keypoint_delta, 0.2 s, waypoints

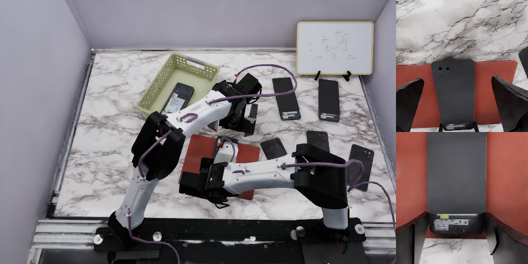R 50 906 332, 14 72 68, 98 1 -22, 76. L 92 866 492, 12 94 33, 97 -4 -23, 92. Camera 940, -2 87 49, 100 2 0

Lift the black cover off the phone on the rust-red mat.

R500498500512500497485500503 L499510497497504503488497503
